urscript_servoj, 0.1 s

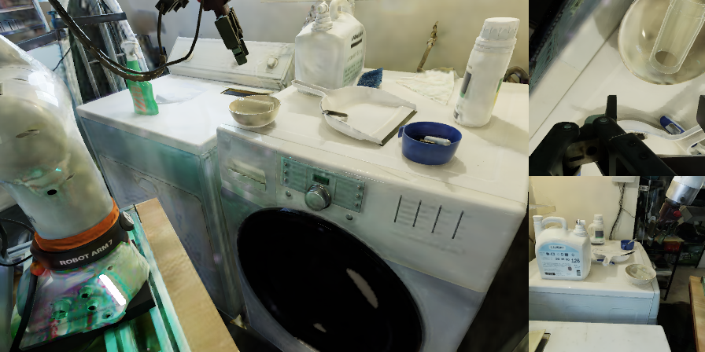R joints -1 -33 29 -145 1 129 57, 407 182 185, 29 -13 -95, 52 86 3, 63. Camera 87 -485 347, 38 74 -56, 86 -50 -7
servoj([-0.0199, -0.5688, 0.5138, -2.5363, 0.0141, 2.2482, 0.9885])
rq_move(73)

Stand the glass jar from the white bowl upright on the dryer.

servoj([-0.1754, -0.4739, 0.8286, -2.4988, -0.1405, 2.3126, 1.3846])
rq_move(80)
